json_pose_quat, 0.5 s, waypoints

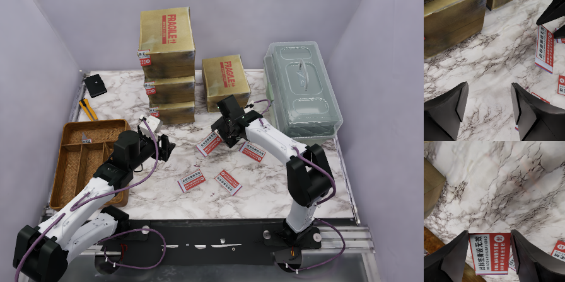R 352 -38 99, 45 17 -88, -59 -68 -43, 52. L 281 156 162, 80 -48 -37, -47 -88 13, 53. Camera -133 -19 982, 46 1 -89, 4 -100 1
{"right": {"position": [0.352, -0.038, 0.099], "rotation": [0.166, -0.899, 0.361, -0.184], "gripper": 0.052}, "left": {"position": [0.281, 0.156, 0.162], "rotation": [0.186, 0.811, -0.167, 0.529], "gripper": 0.053}}

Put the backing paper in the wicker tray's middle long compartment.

{"right": {"position": [0.377, -0.020, 0.152], "rotation": [0.288, -0.871, 0.322, -0.234], "gripper": 0.046}, "left": {"position": [0.275, 0.105, 0.171], "rotation": [0.209, 0.782, -0.176, 0.560], "gripper": 0.054}}
